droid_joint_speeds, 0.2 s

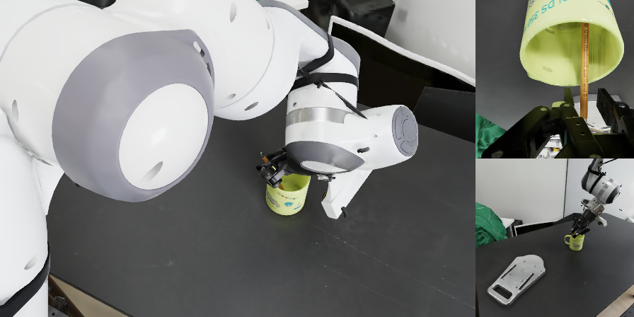R joints 7 31 -25 -118 64 120 -140, 565 -38 114, 13 60 -79, -98 21 0, 31. Camera 71 -215 876, 52 25 -82, 44 -90 0

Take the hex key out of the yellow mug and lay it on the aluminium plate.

[0.02, -0.04, -0.01, -0.02, -0.02, 0.00, 0.02, 1.00]
